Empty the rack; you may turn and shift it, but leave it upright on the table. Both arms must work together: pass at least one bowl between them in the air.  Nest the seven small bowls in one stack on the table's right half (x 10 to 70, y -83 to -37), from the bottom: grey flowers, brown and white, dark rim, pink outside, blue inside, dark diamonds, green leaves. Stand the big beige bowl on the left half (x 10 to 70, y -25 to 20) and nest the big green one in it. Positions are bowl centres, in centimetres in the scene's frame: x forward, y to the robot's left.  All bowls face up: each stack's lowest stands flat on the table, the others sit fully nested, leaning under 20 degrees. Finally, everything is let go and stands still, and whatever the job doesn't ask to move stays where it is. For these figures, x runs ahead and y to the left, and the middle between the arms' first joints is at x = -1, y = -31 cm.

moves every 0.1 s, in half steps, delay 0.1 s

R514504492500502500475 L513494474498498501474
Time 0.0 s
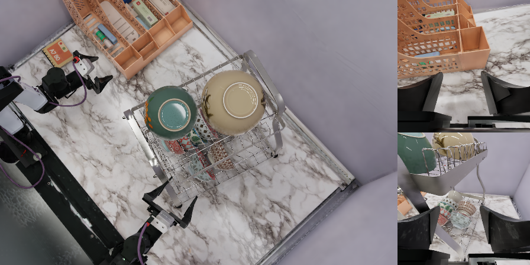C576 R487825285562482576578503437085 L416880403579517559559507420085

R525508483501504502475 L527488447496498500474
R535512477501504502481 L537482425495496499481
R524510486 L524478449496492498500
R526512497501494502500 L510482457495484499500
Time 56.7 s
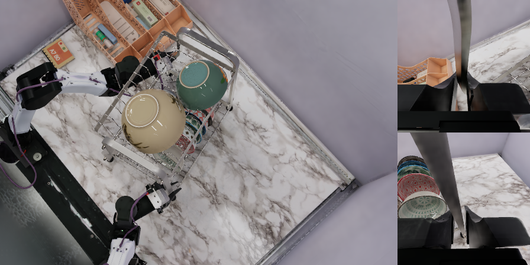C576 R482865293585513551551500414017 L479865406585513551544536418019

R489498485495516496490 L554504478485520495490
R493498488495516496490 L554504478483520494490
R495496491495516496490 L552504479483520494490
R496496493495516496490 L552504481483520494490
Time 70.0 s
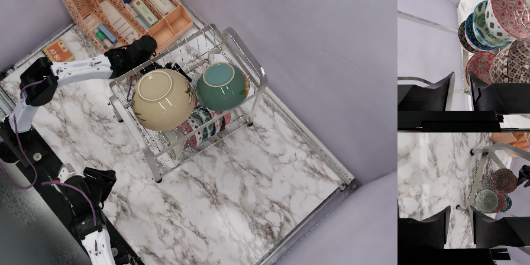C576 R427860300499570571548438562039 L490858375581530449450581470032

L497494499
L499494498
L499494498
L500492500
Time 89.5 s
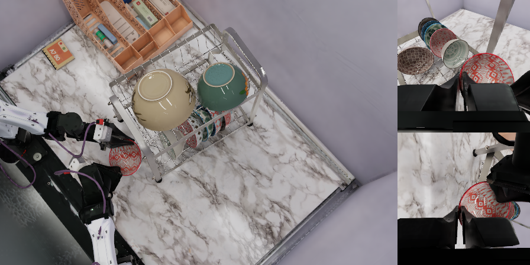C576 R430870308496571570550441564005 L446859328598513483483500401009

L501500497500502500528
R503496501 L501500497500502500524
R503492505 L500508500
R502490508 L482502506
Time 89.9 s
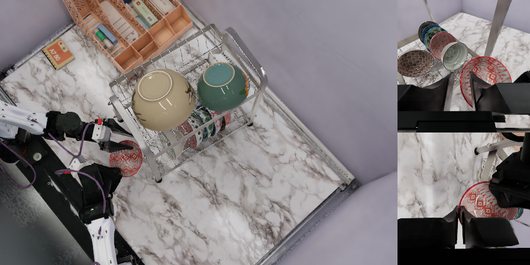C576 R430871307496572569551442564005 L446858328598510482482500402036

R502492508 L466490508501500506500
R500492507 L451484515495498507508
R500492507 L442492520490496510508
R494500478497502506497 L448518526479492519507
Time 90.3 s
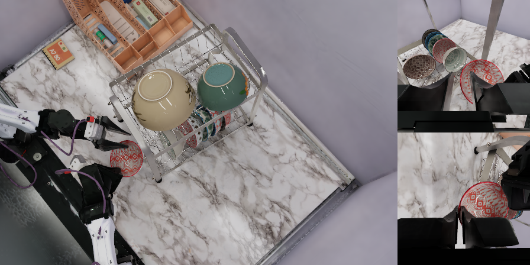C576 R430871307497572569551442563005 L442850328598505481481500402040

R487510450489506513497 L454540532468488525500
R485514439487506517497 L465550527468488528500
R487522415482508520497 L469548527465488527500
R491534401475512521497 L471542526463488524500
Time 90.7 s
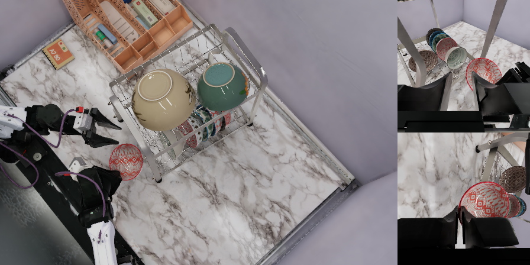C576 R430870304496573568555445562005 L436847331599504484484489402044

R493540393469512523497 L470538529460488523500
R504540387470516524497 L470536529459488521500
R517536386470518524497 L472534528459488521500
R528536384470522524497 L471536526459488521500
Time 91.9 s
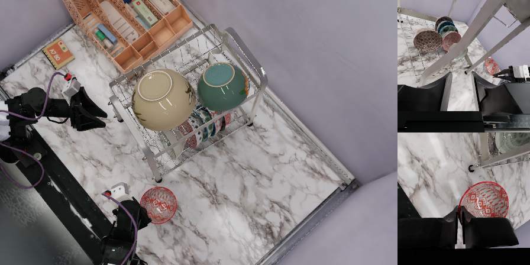C576 R454872274507578562587465535005 L425843344600506497501442419044

R563516505509504504497 L492514535457490518500
R542512513509498504497 L496508525466492513500
R543510519512498505497 L505500529468492512500
R549508520512500505497 L513500534466492513500
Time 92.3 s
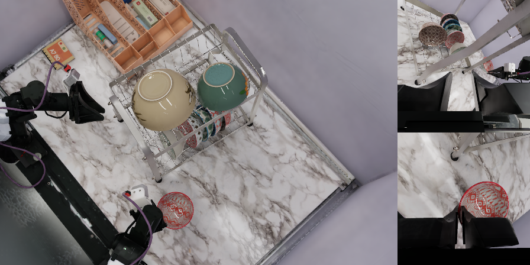C576 R466873273514578562590464524005 L424844349600510500507430429044

R567508519513504506497 L519500545463488512500
R554508517512504505497 L516502539468490512500
R554502522516502507497 L522510538466490513500
R558494529518502508497 L531510542465490511500
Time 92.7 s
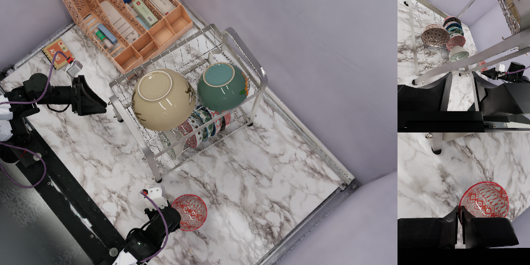C576 R477877272518578560593467516005 L426843354599513503512422439044

R574490531521506509497 L540502553464488509500
R564484530517504506497 L533504545470490508500
R563488533519504510497 L540502541469490506500
R564490530520504511497 L549500541467490503500
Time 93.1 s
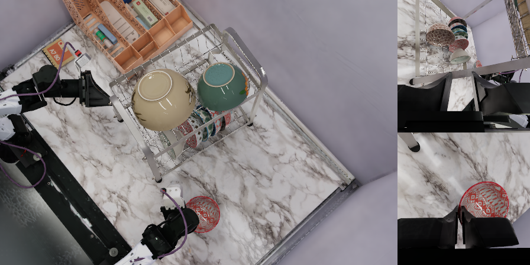C576 R487880272519578559596471507005 L431845360598519505519415452044

R572496528521508516497 L556504544465490504500
R549494525518504511497 L568514546456486505500
R520484526517496506497 L576516544451486503500
R498476529518490503497 L561508534462488502500
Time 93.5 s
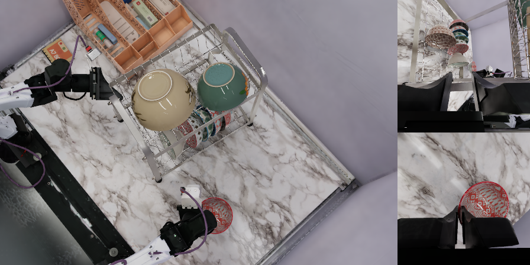C576 R497883273520578559597477498005 L439847364597523505523409467044

R494474526516490504497 L566512526459486501500
R493476525515490503497 L571514519456486500500
R492478523514492504497 L565510516463488501500
R492484518511492503497 L571526510460486503500
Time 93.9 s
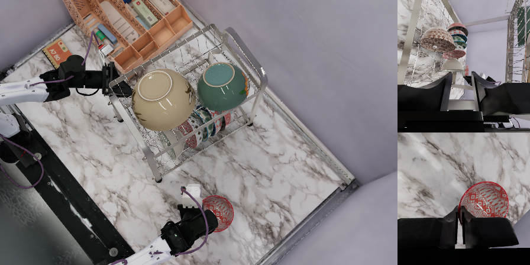C576 R498881274519576562597477499005 L448849367597525504525404486044

R492490514509494504497 L570528508458484504500
R493494508506496503497 L564522511463486501500
R495498503 L563528509466486501500
L553526508470486501500
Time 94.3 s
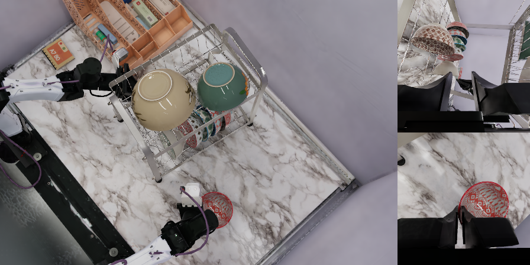C576 R497880276516574566598478500005 L457854366596527502527404503044

L553524508472486500500
L545520511478486501500
L536522509483490503500
L528522512488490503500
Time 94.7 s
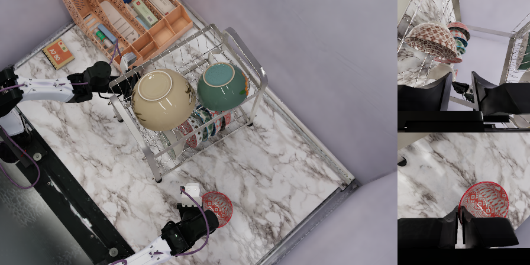C576 R497880277516573566598479501005 L463857365596528502527405515044

L524524514492492502500
L521528513493492504500
L520528511495492503500
L520524511495492503500
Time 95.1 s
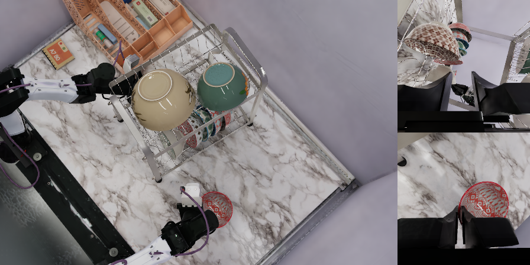C576 R497880276516573566598479500005 L466859365596528503528406519044

L520524511495494503500
L518522511496494505500
L514518513496494505500
L510514510498494504500
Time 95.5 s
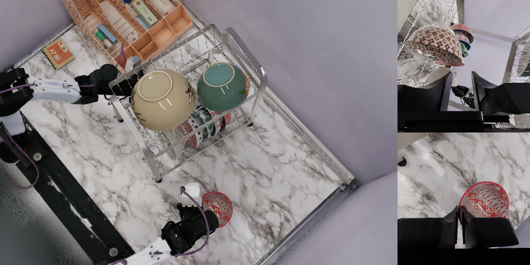C576 R497880276516573566598479500005 L467861365596529503528406520044

L512512512498494504500
L510514510498494504500
L510514510498494504500
L508514509498494504500
L504512507
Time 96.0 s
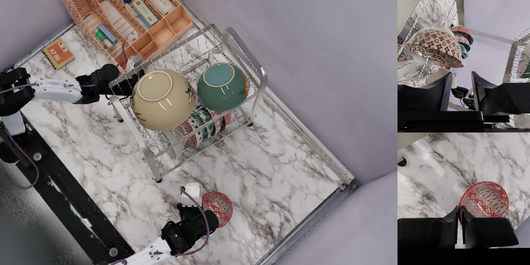C576 R497880276516573566598479500005 L468862366596529504528406521044

L500506504
hold
hold
hold
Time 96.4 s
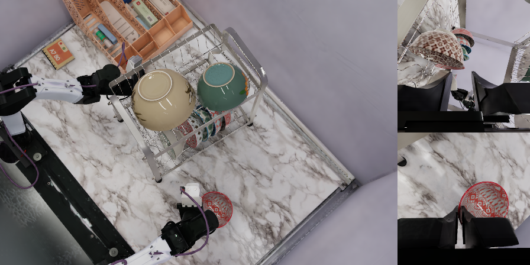C576 R497880276516573566598478500005 L468863366595530506528407522044

R502518499495500496497 L510504501
R504532500492500491497 L521508504498496501500
R505534501492500491497 L521510504
R502542499493500492497 L520514502
R501540502494498494497 L517510502
R499538503495498496497 L518506503
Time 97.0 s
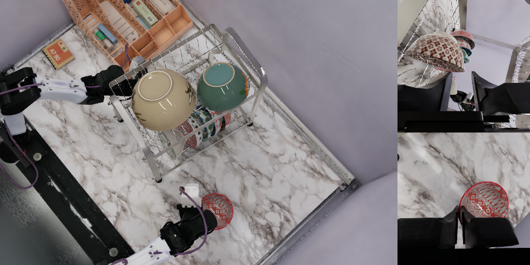C576 R497882275519575564597475500005 L472864366595531506528407523044

R497538502 L518504503
R495536503496498500497 L517506502
R495532503 L516506500
R495528503 L515506498
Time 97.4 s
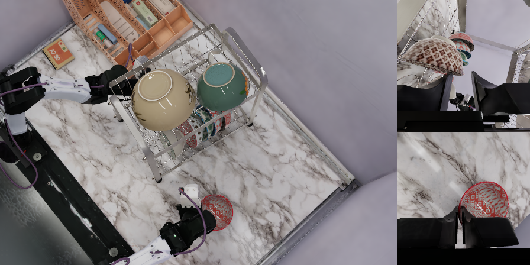C576 R498886275520575563597474500005 L475865367595530507528407523044

R495522503 L516506500
R495520503 L513506499
R493520504498498501517 L509506499
R493520504498498501517 L502506499
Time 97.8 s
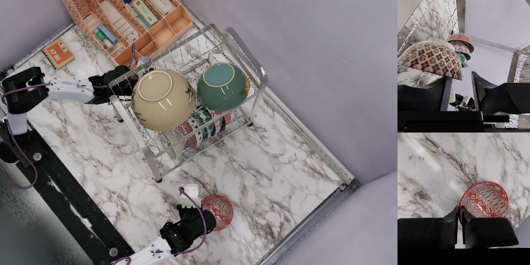C576 R498886275521575562596474500005 L477865367595530507528407523044

R493518504498498504515 L500504500
R489518497497500506500
R489518493495500507500
R489512493497502506500
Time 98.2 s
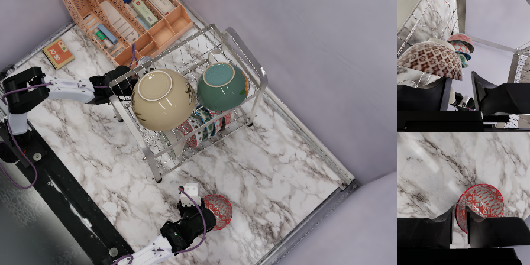C576 R498887276521575563596472501020 L477865367595530507528407523044

R493508495 L498504501
R493506495 L498504501
R494504497
R494504497
R494502497
R495502499
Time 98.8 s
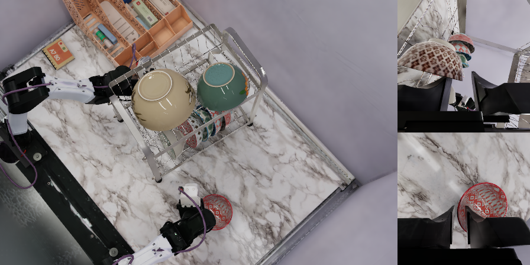C576 R497888276520576562596473502020 L477866367595530507528407523044

hold
hold
hold
hold
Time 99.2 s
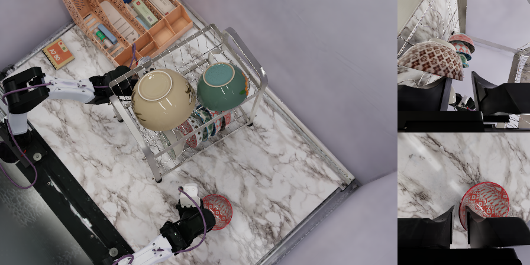C576 R497889275519576562597474501020 L477866367595531507528407523044

hold
R499478494 L499500498500500500460
R498456489 L501500497500500500460
R486436487500496493518 L500500500500500500469
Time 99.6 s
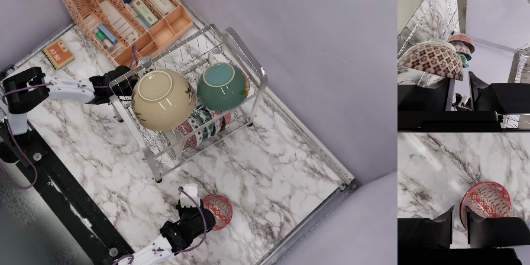C576 R496889275518577561597476501020 L477866367595531507528407523020

R481418495502494487518 L501502502501498502493
R459426505503488477513 L500500500501500502493
R439442515502484471500 L500500500501500502493
R428460519500482472500
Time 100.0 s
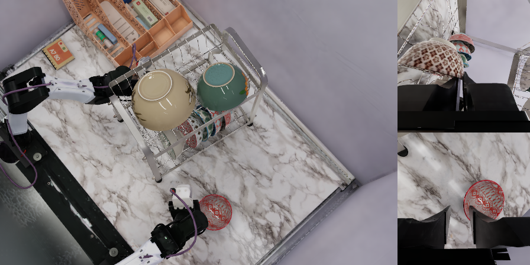C576 R491880274521575563595470504038 L477866367595531507528407523008

R421480516498484476500
R427488514497486479500
R428492519496486477500
R453492511499494482500
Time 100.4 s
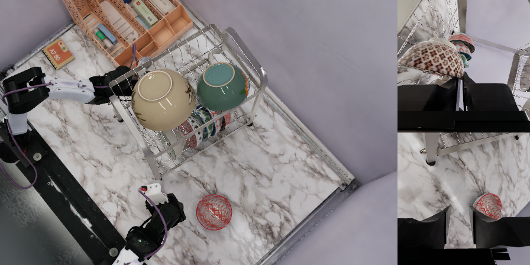C576 R476875279520572567589458518038 L477866367595531507528407523008

R458488515497494483500 L499500498502500496493
R458484520497492483500 L499498498505500493493
R441480530496486481500 L496496498507500489493
R457480525500490484500 L496496500509500488493
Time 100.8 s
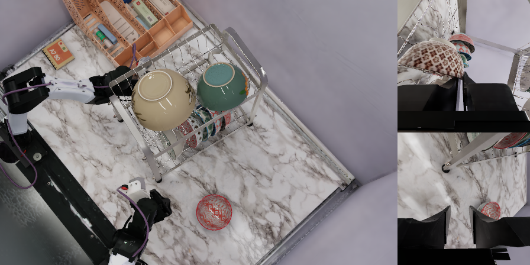C576 R466875282519571568583451528038 L477866367595531507528407523008

R463472528501494481500 L495494499512500484493
R465464535502494480500 L495492499514500480493
R447456545502488476500 L495490499516498477493
R460454542505492481500 L497490499515498478493
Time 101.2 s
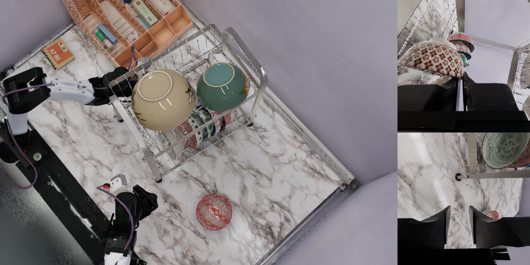C576 R455875285516573567575447540038 L477866366596527507525405521008

R466450545508496477500 L498488501516498477493
R464452549507498475500 L497488499518498476493
R448450558506494471500 L496488500519498473493
R457454553508496477500 L497488499516498477493
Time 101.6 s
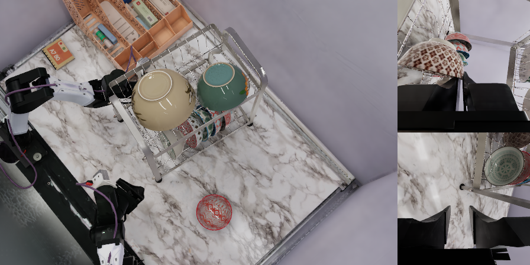C576 R445872290516573566564441549038 L476865366598519508518403516008

R460452551509498476500 L497488499516498477493
R458448552513500474500 L497486499515500478493
R443440561513496471500 L495486499515500475493
R451450551512496477500 L495488499515500478492
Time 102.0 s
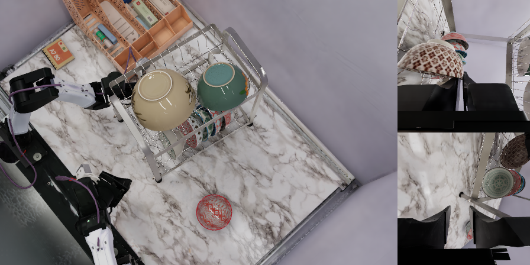C576 R436871296520573565552436556038 L476865366599511508510401512008

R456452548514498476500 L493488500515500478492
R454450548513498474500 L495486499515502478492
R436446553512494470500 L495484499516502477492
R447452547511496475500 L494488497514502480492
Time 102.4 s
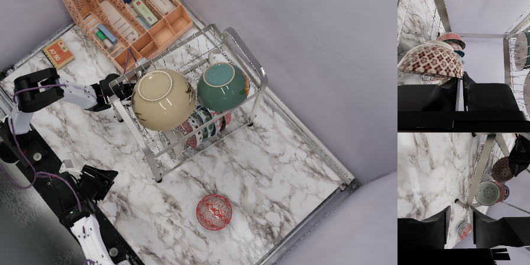C576 R426868302523570567540430559038 L476864366600503508503400508009

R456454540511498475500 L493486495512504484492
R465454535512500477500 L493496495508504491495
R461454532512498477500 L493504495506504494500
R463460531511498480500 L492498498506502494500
